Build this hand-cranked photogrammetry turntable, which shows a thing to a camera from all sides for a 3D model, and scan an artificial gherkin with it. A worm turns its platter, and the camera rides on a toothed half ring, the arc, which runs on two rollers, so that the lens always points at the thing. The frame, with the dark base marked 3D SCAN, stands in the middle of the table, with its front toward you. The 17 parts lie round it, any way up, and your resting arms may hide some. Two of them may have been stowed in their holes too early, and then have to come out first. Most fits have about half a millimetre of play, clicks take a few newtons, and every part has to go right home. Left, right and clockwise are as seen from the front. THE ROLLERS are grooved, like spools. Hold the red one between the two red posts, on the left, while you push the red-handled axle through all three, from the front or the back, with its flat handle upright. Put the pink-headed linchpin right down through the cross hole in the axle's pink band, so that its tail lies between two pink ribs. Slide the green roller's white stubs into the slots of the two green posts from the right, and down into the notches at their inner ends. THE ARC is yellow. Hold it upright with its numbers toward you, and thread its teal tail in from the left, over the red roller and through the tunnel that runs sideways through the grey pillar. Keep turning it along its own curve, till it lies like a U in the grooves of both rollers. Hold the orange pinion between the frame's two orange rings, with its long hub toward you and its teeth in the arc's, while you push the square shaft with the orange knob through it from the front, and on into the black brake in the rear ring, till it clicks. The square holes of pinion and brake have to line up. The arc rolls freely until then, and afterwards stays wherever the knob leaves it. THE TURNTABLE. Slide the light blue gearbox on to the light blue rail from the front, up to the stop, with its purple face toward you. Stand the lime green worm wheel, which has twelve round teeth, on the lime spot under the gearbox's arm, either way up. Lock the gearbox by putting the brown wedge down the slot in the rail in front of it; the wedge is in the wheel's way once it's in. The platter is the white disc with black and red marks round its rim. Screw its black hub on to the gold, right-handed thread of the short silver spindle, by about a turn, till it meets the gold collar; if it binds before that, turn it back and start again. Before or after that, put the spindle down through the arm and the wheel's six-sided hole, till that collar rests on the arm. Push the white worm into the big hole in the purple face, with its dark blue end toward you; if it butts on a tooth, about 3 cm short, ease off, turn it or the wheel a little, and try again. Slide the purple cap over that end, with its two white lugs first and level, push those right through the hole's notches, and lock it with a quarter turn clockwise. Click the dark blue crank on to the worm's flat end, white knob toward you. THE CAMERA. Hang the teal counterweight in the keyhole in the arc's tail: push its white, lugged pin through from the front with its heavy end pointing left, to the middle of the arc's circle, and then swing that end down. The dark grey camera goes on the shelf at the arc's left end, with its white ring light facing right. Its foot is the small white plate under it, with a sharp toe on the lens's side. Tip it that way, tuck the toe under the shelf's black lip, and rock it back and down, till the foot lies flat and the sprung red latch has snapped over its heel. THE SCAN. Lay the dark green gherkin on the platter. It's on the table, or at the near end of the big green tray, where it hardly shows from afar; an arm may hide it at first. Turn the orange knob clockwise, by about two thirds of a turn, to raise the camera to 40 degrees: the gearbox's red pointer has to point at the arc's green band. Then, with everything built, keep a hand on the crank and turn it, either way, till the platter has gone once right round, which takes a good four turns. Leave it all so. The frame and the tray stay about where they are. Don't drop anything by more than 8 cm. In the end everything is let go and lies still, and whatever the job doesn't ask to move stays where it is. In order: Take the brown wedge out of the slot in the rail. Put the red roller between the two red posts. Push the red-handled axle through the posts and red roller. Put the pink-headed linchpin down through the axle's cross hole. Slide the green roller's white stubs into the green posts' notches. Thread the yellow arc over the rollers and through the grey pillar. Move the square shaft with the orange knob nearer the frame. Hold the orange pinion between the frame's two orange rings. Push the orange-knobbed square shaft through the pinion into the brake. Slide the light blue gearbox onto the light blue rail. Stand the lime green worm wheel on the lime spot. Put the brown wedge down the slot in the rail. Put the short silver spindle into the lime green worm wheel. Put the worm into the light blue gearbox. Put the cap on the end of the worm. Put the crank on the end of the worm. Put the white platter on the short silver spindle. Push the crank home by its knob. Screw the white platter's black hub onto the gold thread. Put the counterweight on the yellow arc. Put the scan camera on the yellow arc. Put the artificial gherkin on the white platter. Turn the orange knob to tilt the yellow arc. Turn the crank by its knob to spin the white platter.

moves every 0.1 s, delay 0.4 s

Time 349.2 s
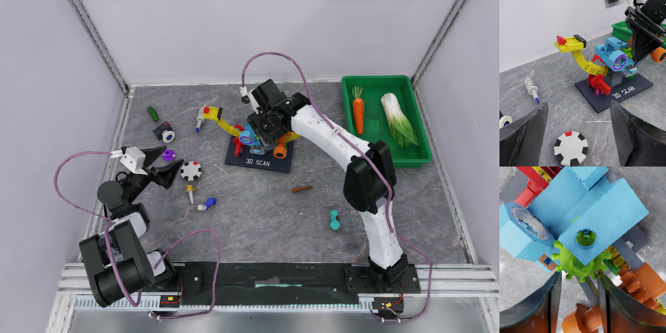C561 R504707390470587539579500562035 L440686366564486576576499435065

R503497504499490499500
R503496502499492499500
R503496500499495499500
R504496499499497499500
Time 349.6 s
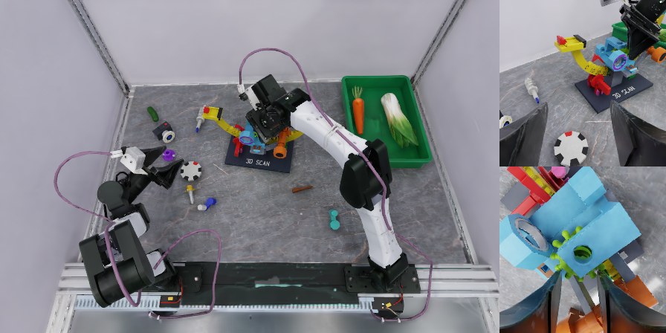C561 R503706393467587537574499567035 L440686366564486576576499435065

R504496499
R504496499
R504496499
R504496499
